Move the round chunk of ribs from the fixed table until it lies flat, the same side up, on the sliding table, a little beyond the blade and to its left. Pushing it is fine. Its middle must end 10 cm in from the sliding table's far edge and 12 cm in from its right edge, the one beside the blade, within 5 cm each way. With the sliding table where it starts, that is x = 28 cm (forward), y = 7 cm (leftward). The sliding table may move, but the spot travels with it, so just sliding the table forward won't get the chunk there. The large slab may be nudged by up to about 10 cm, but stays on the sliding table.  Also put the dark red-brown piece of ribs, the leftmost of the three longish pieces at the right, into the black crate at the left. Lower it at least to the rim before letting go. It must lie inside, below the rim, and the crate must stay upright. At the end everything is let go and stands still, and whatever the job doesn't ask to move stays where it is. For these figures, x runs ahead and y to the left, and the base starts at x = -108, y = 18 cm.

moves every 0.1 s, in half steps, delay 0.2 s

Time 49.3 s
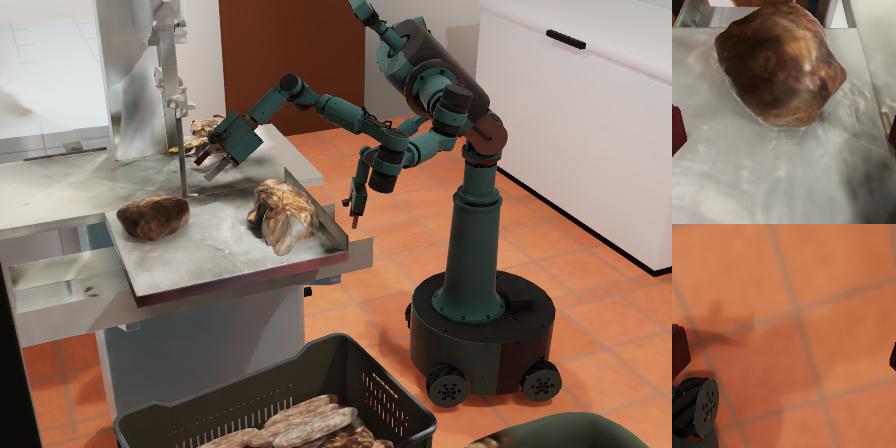C528 R514861931484599501494498600086e589753941 L416695680428563471462500593087e526674663

hold
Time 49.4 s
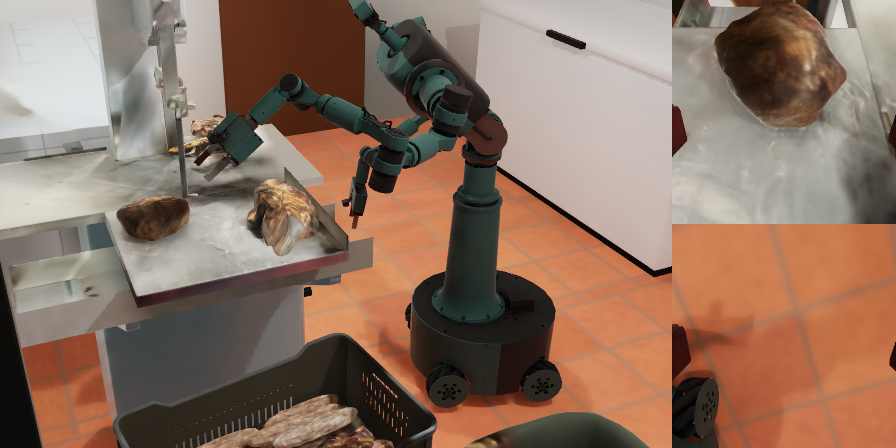C528 R514861931484599501494498600086e589753941 L416695680428563471462500593087e526674663

done
